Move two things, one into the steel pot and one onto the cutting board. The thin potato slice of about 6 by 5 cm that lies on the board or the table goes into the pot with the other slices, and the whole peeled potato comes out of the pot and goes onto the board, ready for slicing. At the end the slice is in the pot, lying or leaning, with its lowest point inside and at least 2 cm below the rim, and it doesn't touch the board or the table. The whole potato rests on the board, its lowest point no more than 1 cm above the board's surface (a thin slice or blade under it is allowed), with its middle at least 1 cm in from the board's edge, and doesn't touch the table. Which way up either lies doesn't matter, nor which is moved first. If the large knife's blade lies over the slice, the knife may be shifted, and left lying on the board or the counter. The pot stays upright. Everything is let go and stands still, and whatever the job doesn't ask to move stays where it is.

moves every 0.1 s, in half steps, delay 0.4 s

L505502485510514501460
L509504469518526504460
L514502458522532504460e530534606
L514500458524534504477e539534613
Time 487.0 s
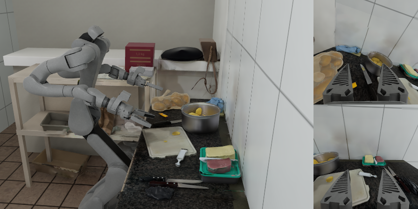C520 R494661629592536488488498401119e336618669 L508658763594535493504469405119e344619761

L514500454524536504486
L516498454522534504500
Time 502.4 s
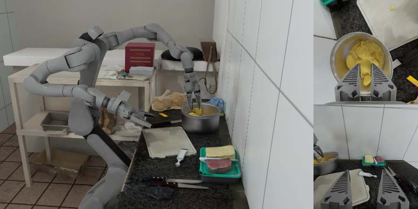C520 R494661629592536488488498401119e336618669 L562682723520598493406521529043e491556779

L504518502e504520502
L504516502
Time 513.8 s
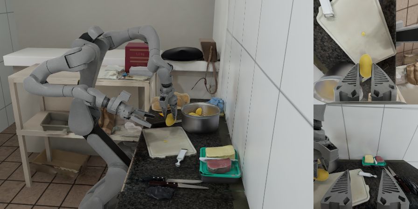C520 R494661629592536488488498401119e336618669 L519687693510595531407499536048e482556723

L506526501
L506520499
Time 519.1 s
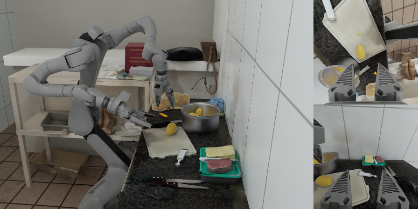C520 R494661629592536488488498401119e336618669 L513665696511594532407498536089e478539729

hold
hold
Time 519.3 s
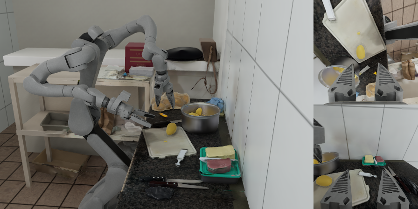C520 R494661629592536488488498401119e336618669 L513665696511594532407498536089e478539729

done
